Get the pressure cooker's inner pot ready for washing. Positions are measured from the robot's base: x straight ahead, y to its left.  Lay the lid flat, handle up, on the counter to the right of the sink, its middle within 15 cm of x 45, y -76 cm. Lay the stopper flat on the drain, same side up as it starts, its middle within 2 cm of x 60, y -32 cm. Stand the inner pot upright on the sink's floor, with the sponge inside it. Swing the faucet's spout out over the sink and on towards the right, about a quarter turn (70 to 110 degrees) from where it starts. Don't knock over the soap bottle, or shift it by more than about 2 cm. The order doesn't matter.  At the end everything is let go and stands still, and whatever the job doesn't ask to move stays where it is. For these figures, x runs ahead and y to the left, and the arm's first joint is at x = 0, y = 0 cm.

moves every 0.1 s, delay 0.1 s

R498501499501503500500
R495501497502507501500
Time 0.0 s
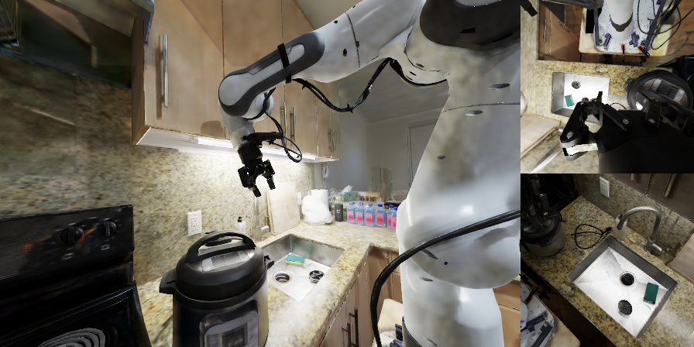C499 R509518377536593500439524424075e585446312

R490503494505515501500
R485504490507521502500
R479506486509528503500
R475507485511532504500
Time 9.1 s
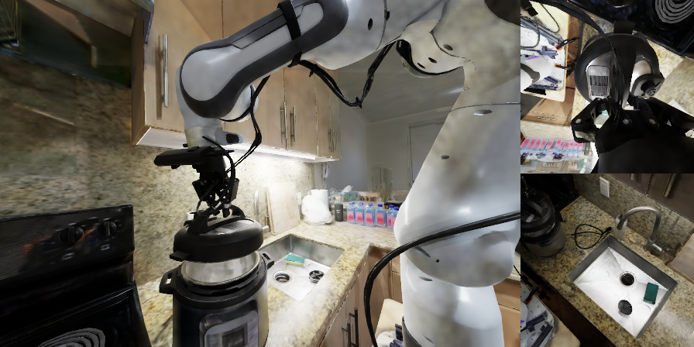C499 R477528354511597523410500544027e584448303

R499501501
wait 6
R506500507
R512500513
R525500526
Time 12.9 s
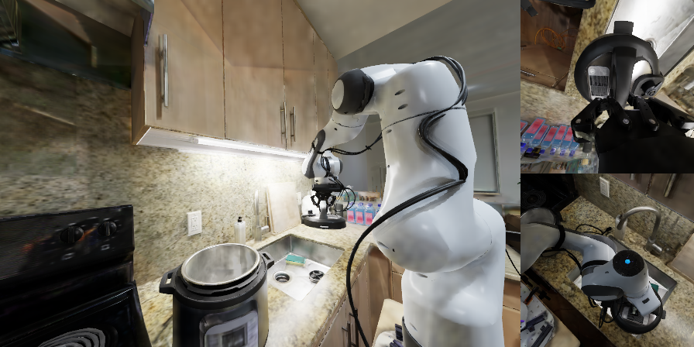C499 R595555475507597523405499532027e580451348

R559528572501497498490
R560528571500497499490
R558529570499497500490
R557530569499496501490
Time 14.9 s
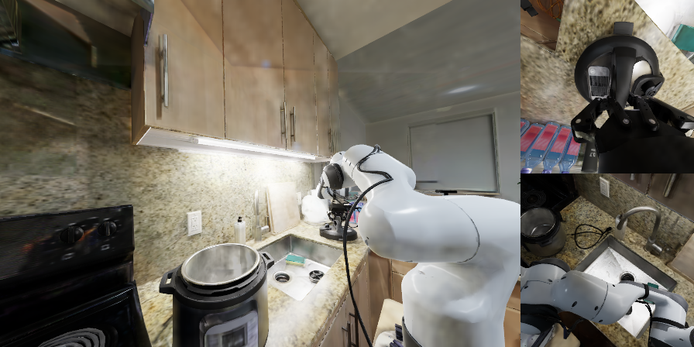C499 R636590521508597523403502525031e592499395

R502513499501501503521
R501517496500501503513
R501516496499500502505
R500512497
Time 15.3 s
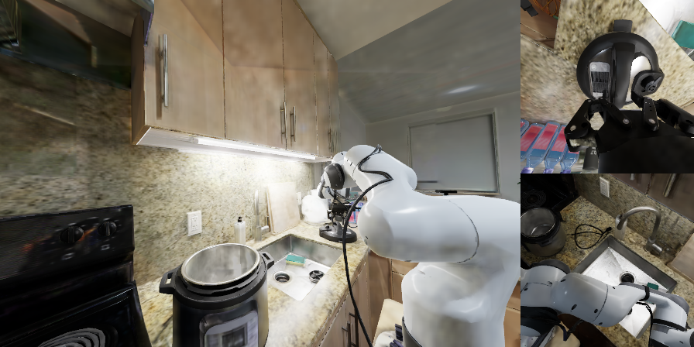C499 R637590522507597525403500525055e593500395

R499507498
R498502499
R499498500
R500497500
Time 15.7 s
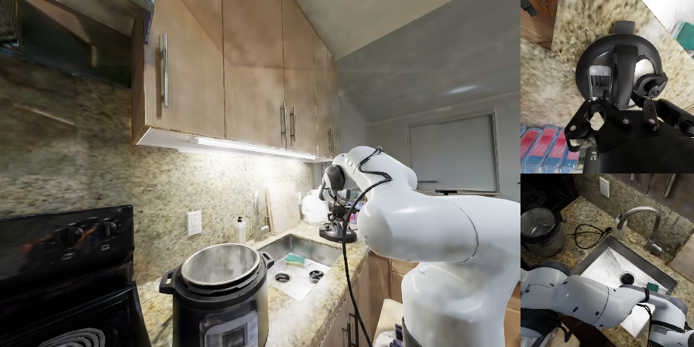C499 R637593521506597524403500525055e594501396

R500498499
R500498499
R500498499
R500498499
R500498499
R500498499
R500498499
hold
R499491497
R498483494
R496469488
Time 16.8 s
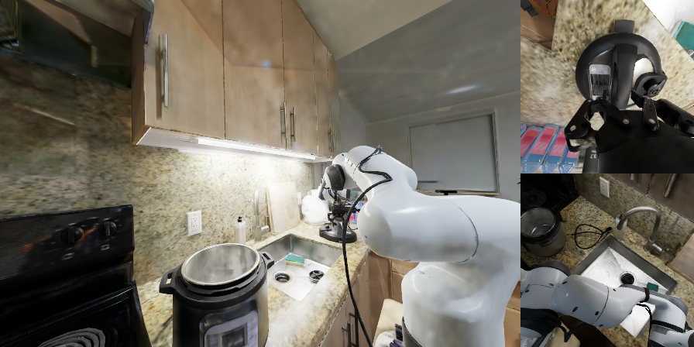C499 R637592522506597525403500525055e594500395

R493459481
R476468465496506501494
R460482450494512503494
R443499437492519504490
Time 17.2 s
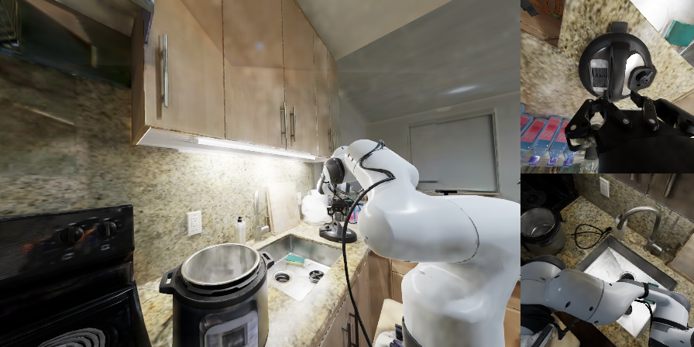C499 R635582520506596527404499527051e591493392

R434510429492522504495
R432515425493524503490
R434515423493524503494
R436514422493525503488
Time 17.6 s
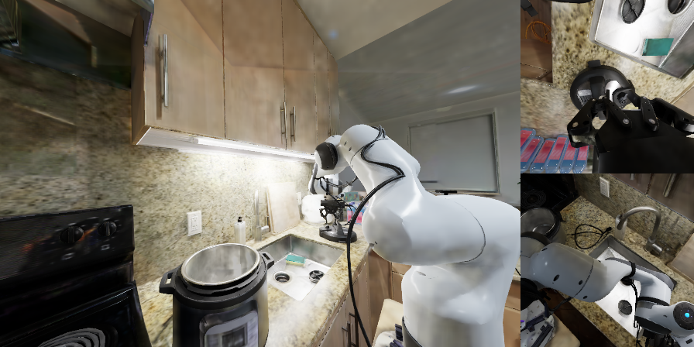C499 R616584505505598519411496545041e580480385

R438512423494525503492
R441517426494526503486
R443522429494528503492
R451538437494527503490
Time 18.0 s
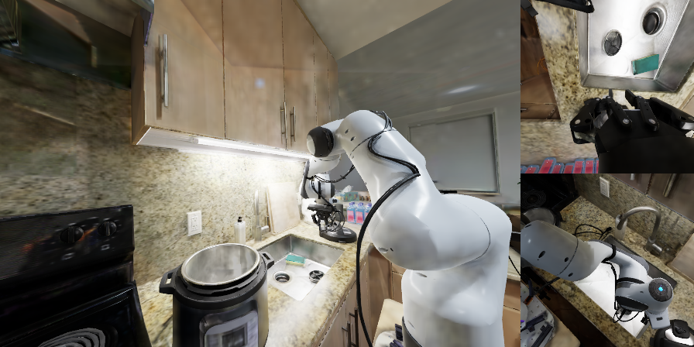C499 R596589486504599511425496566027e571470377

R459551446495526503500
R476567463495524502500
R488578478496523503500
R498581492497521502500
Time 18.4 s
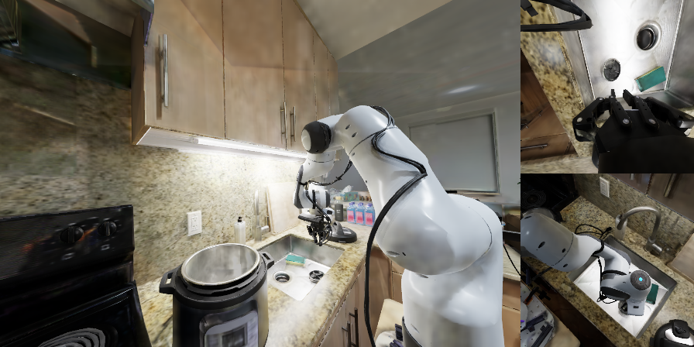C499 R583604471501600503443498582021e566470374

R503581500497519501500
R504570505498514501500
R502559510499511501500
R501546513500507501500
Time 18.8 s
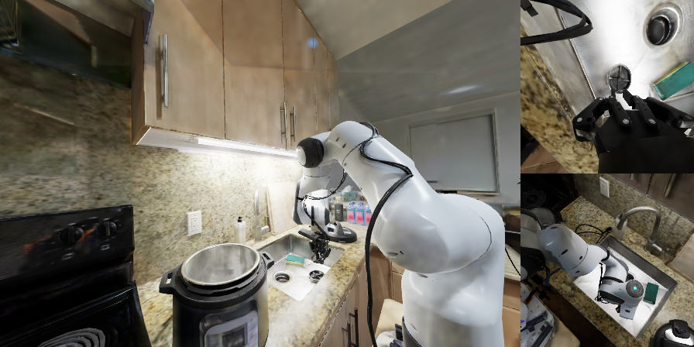C499 R583625466500600499456501590021e563480383

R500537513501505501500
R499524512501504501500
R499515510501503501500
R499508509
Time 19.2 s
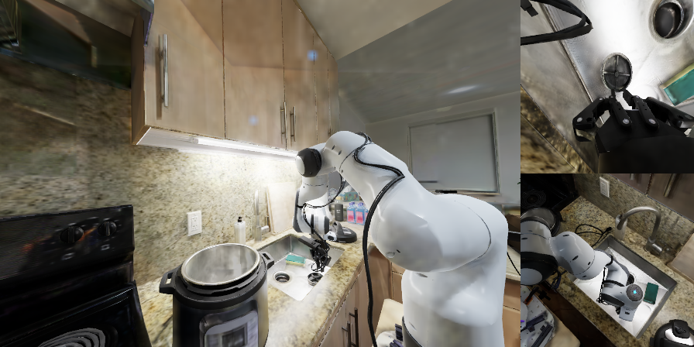C499 R583635467500600499459501591021e563487388

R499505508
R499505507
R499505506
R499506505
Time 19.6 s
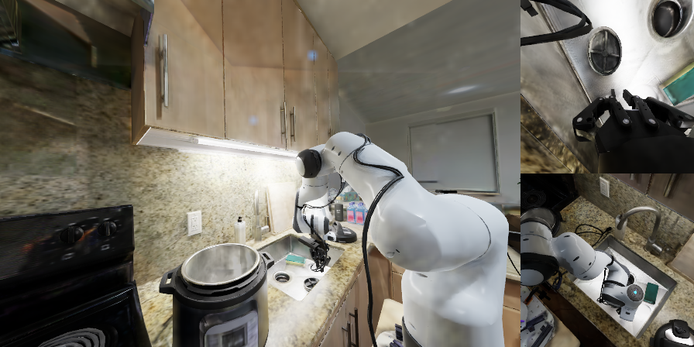C499 R583635468500600499460501591021e564488388

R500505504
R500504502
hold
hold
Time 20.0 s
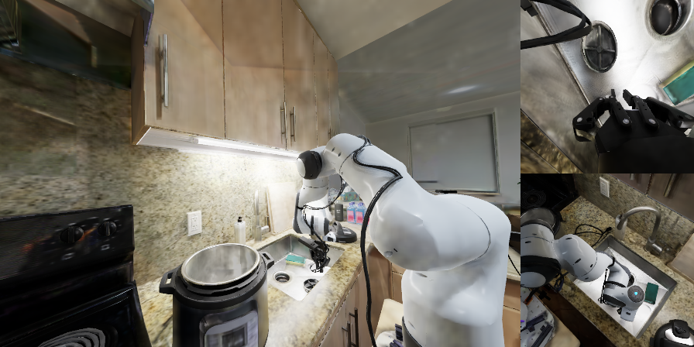C499 R583637469499600500461500592021e564489389

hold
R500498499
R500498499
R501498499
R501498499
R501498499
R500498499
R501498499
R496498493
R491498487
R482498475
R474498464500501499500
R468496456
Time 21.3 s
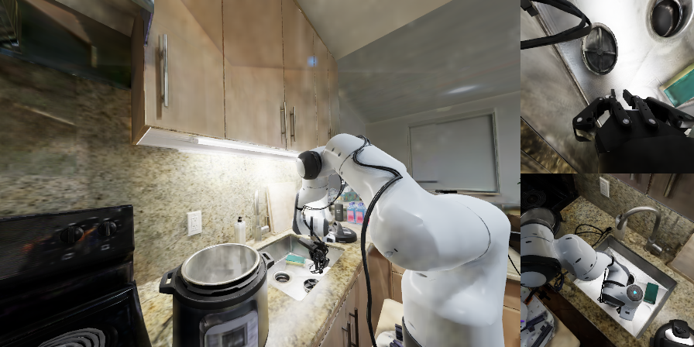C499 R581638468499600500461500592021e563489389

R466494452
R471492457
R478491463500502501500
R488491474
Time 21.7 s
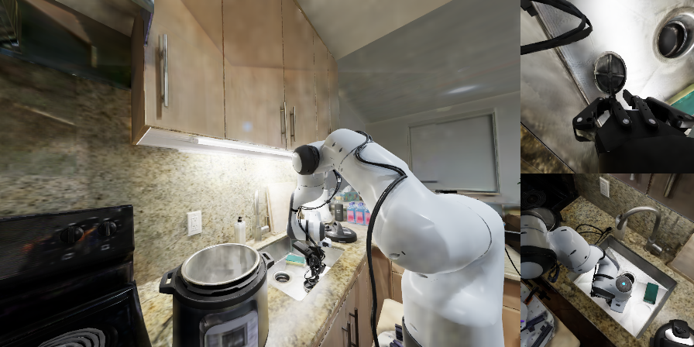C499 R572639458501600500461500592021e559485385

R495491482
R499492488
R499493491
R499494492
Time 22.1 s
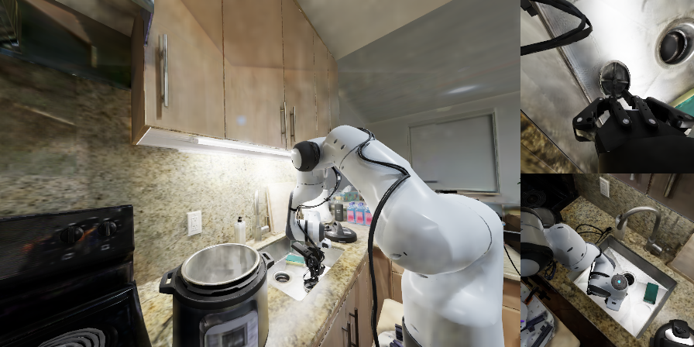C499 R570638454500600500462500592021e558483383

R499495492
R499496493
R498497495
R498498497
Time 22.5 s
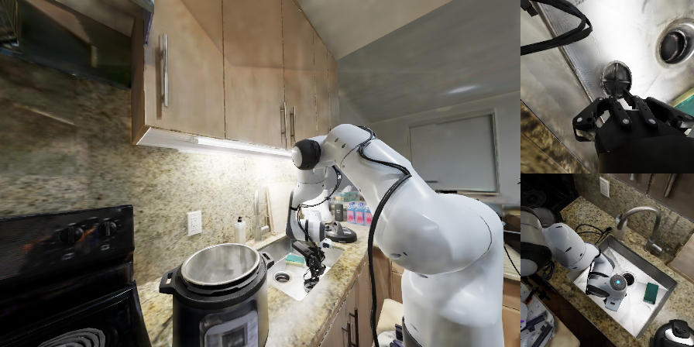C499 R571637453500600500463500593021e559482383

R498499499
hold
hold
R501501501
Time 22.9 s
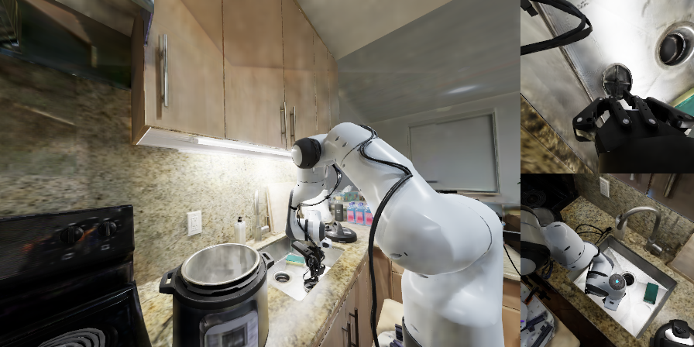C499 R570636452499600500463500593021e558481382

R501501501
R501501501
R501501501
R501501501
R501501501
R501501501
R502505502
R502509503
R502512504
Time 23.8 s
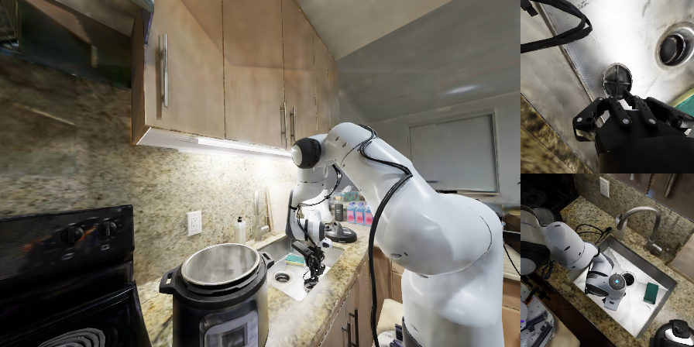C499 R570636452499600500462500593021e558481382

R502516504500499500500
R501517505
R500518506
R499518507
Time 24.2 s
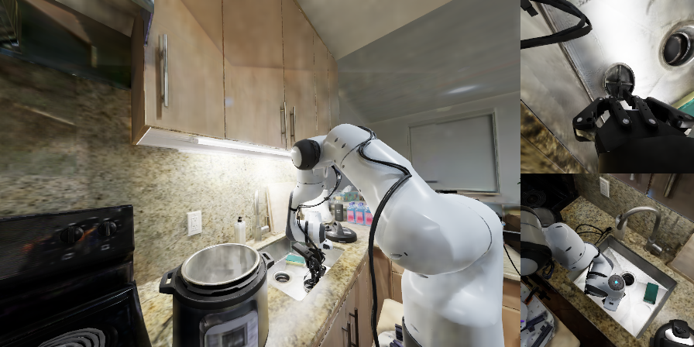C499 R570638451500600500462500592021e558482383

R499518507
R500518506
R500518505
R500515505
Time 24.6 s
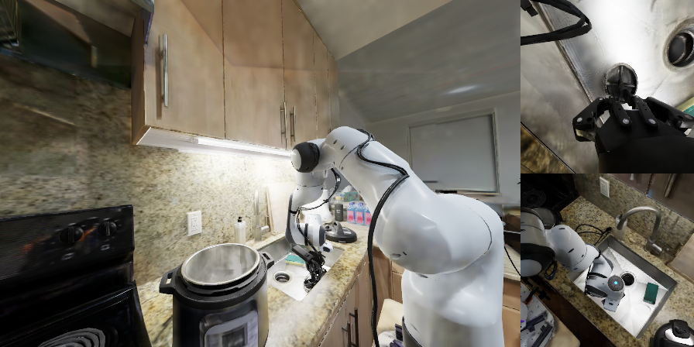C499 R570641451500600500461500592021e558484384

R499511506
R499508507
R499507507
R499507507500500501479
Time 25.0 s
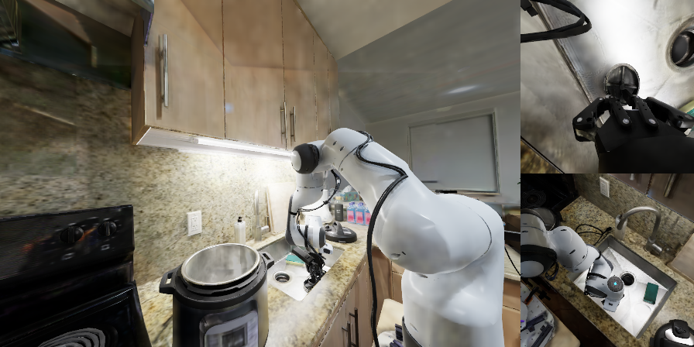C499 R571643450500600500461500592021e558485385

R499507507500500501479
R500506506500500500482
R500505504500500500490
R500504501
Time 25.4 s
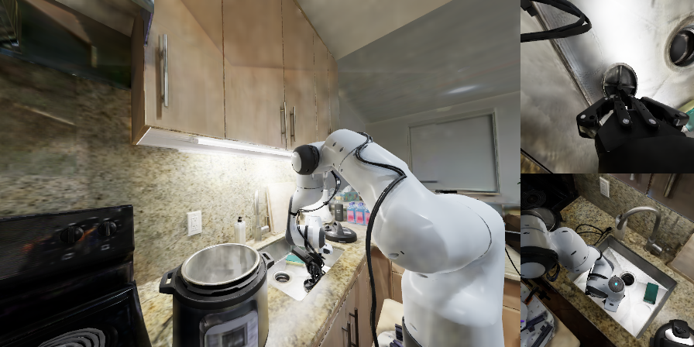C499 R570643452500600500462500592003e559486386

R500504501
R499497501
R499490502
R496480504
R492470507
R490466506
R489464502
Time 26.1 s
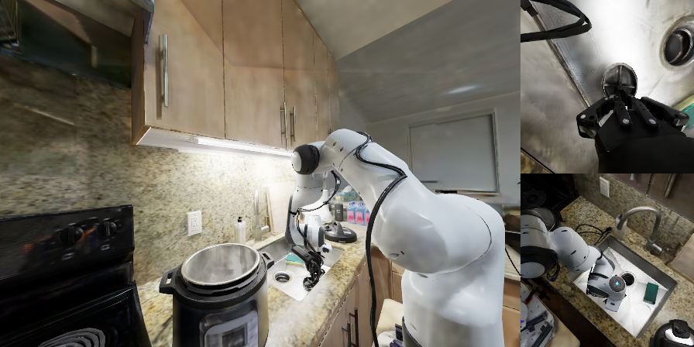C499 R570641454499600502461498592003e559486385

R492471496497501500497
R495478493497501499497
R499484490497501499497
R500487489497501499497
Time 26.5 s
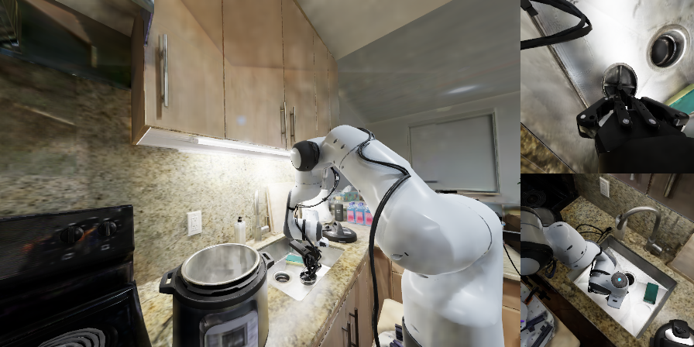C499 R567636457499600503461497592003e558483383

R500488489497501499497
R500488489497501499497
R500488490497501499497
R499490491
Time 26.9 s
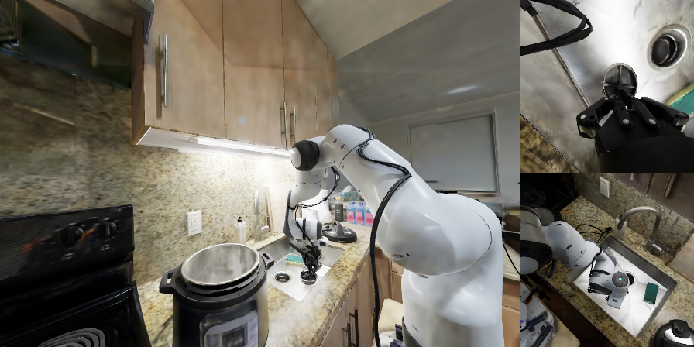C499 R567635456499600501461499592003e557482382

R499494493
R500497496
hold
R501502500
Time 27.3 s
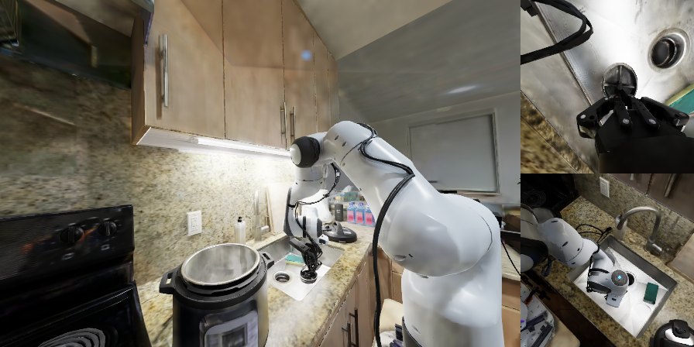C499 R567633454500600499462500592003e557480381

R501502502
R500502502
R500502503
R500502503
R500502503
R500502503
R500502503
R500502503
R496502506501496500497
R493502509501493500497
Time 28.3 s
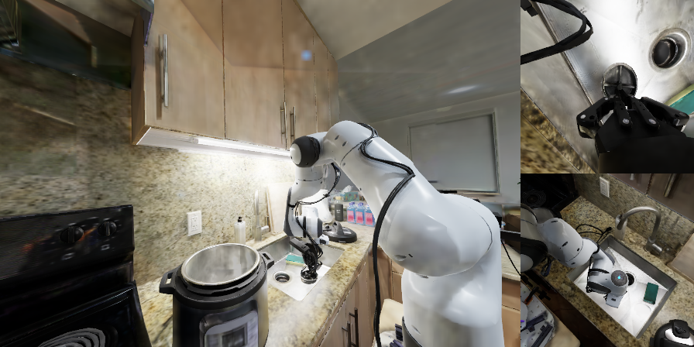C499 R567633454500600499462501592003e557480380

R484502516501485500497
R477502521500479500497
R469503528500471501497
R464504532499466501497
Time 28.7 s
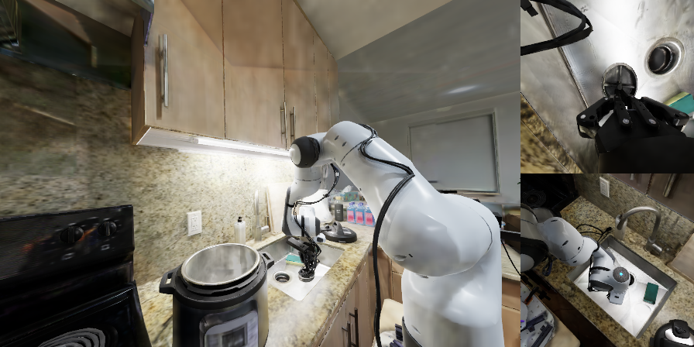C499 R562632458500600500446500584003e556481381

R461505536499463501497
R461506538499462501497
R461507539499461501497
R461508539499461501497
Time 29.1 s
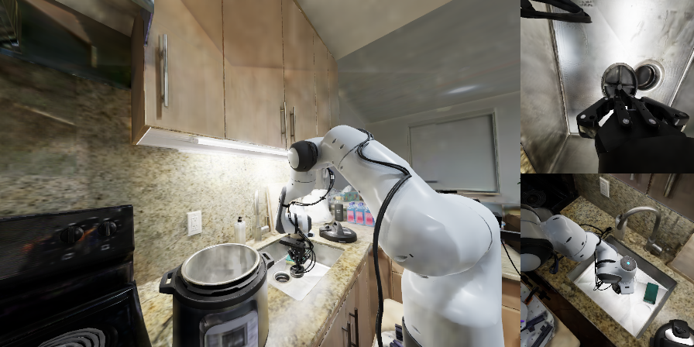C499 R552631466501600500422501563003e555484383

R461508540499461501497
R461508540499461502497
R464509537499462502497
R468510534499464502497
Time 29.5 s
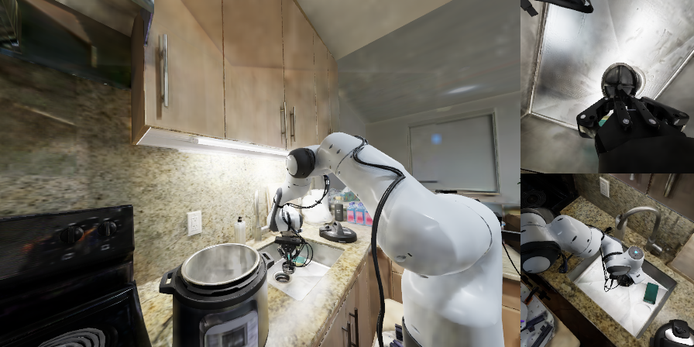C499 R540630476502600500404502528003e554490386

R473514529499471502497
R477517525499478502497
R483525518499486502497
R487533513499492502497
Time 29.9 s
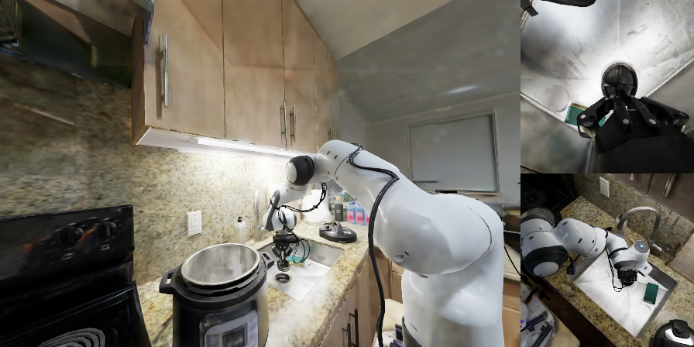C499 R533632483502600500400502501003e554497389

R491533508499495502497
R493530506499497502497
R494524506500498502497
R494519506500498502497
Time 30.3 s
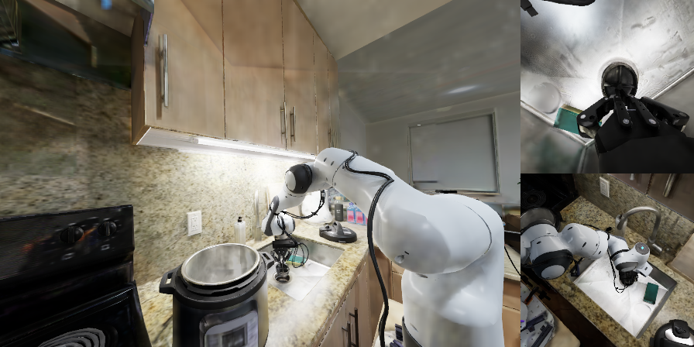C499 R532640484502600499400502498003e553504392

R494513506501498502497
R494510505501498502497
R494507505501498503514
R494505504501498503511
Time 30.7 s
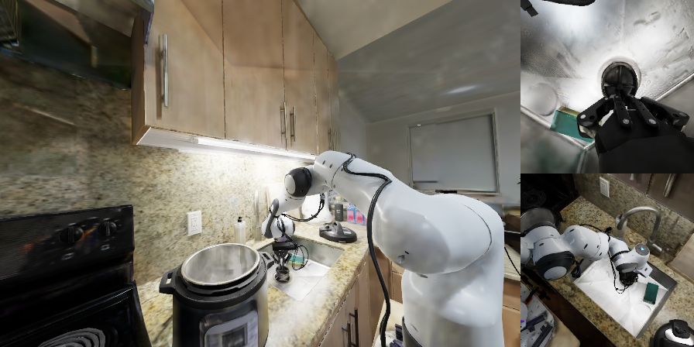C499 R532642485502600499400502497004e553506393

R494505504501498503510
R494505503500498502500
R495506503
R497505503
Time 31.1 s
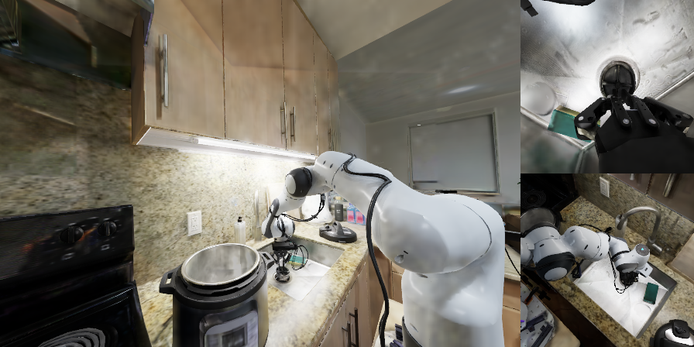C499 R531642485501600499400501496014e553507393

R498504502
R499502501
hold
hold
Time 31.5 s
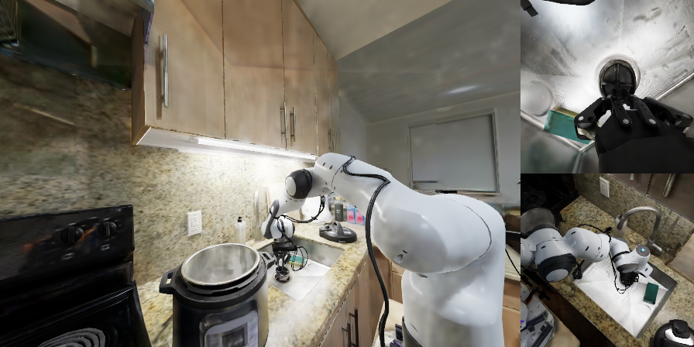C499 R530644486500600499400500495014e554509393

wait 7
R500492499
R500484499
R500475499
R501468498
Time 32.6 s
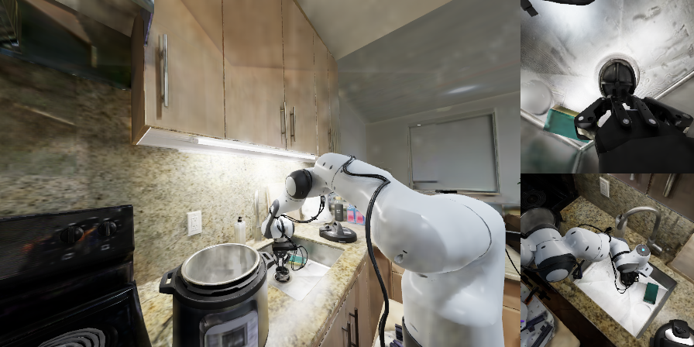C499 R530643487500600500400500495014e554508393

R505467497500497499505
R510470496499494498505
R520476499499486497516
R529481503499479496513
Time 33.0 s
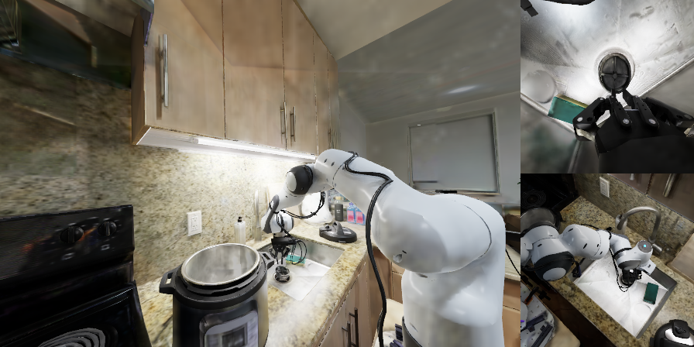C499 R529635490500600502400500491020e554504393

R535486508500473495522
R537490512500468494514
R532492513501465494520
R527493514501464494514
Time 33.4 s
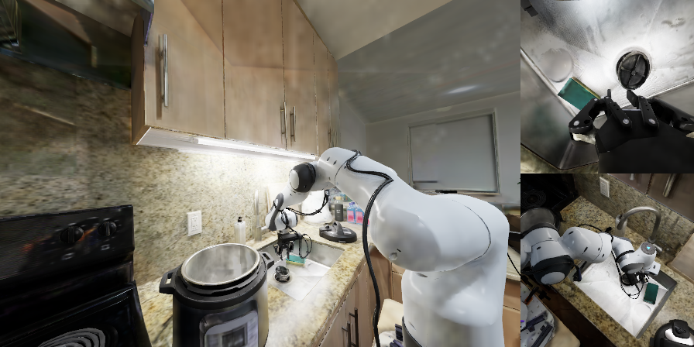C499 R539632494505600505407506465041e558503393

R524495516502464495515
R523496518503463495508
R522499520504463495515
R522501520504463495508
